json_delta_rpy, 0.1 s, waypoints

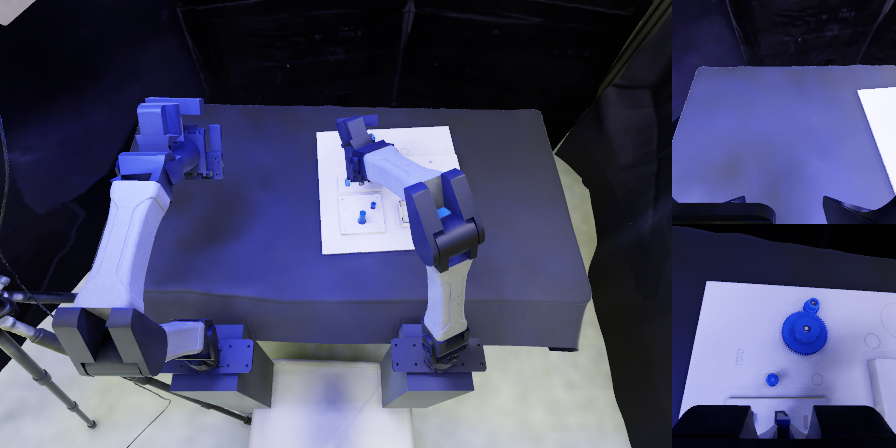R 438 -98 48, 62 -4 -78, 6 -99 10, 10. L 340 247 227, 74 0 -67, -2 -100 -2, 73. Camera -162 -27 917, 47 0 -88, -1 -100 0

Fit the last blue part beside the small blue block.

{"right": {"position": {"x": -1.0, "y": -1.1, "z": -10.2}, "rotation": {"roll": -0.7, "pitch": 1.0, "yaw": -0.3}, "grip": 0.00}, "left": {"position": {"x": -0.1, "y": -0.1, "z": -0.5}, "rotation": {"roll": 0.0, "pitch": 0.1, "yaw": -0.1}}}
